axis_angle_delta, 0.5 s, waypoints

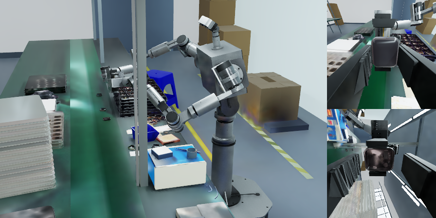R 644 -72 315, -13 96 24, 2 -24 97, 62. L 637 -45 316, 14 -96 -25, -99 -14 0, 36. Base. Head 0 55. Camera 823 2117 931, -19 -92 -34, -98 20 0

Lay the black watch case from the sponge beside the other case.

right position: 0.1 1.1 0.1; rotation: -0.20 0.02 0.98 0.3; gripper: 3.4
left position: 0.0 0.0 0.0; rotation: -0.47 -0.38 0.80 0.1; gripper: 2.5
base: 0.0 0.0 0.0
head: 0.0 -0.1
